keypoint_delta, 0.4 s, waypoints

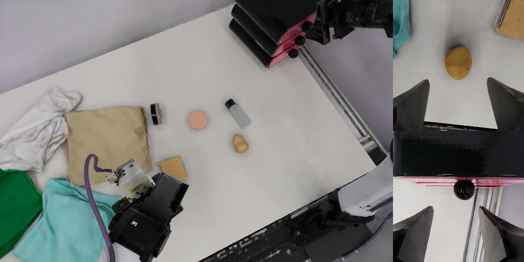R 317 563 477, -46 66 60, 80 2 60, 59. L -103 675 21, -25 91 32, 81 2 59, 70. Camera 751, 0 95 32, 100 0 0

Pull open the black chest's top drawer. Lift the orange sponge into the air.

R500501499497502498505501503 L500500500496500497504500503
